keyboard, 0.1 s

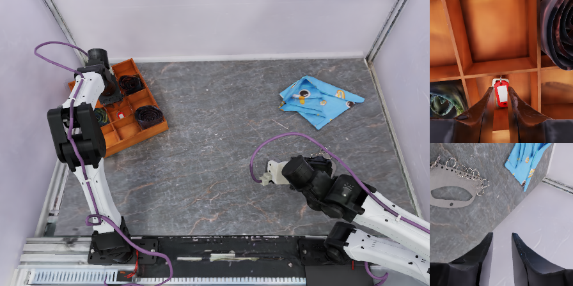R 250 780 368, 6 62 78, 8 -78 62, 22. L -390 891 667, -18 88 43, 93 1 36, 14. Camera 955, -3 87 49, 100 4 0

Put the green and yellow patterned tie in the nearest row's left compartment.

R> x1 L> a5 r16 s3 k1 z42
